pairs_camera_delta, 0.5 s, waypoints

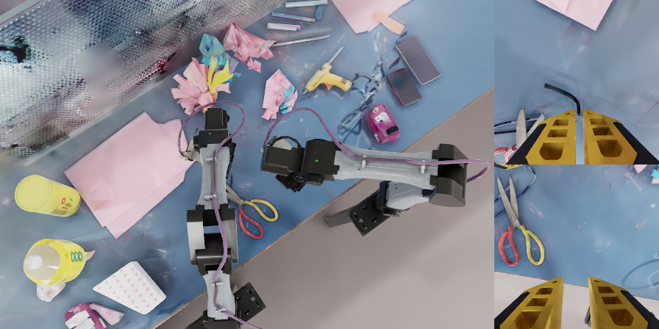R 114 22 1042, -10 10 99, 67 -73 14, 22. L -73 3 1168, 1 23 97, 28 -94 22, 4. Camera 1167, 0 -20 -98

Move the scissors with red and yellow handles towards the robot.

R: position x=-49 y=+85 z=+84 rotation rx=-6.7 ry=+5.7 rz=-4.8 grip=-1 | L: rotation rx=-0.1 ry=+0.0 rz=+0.0 grip=-1
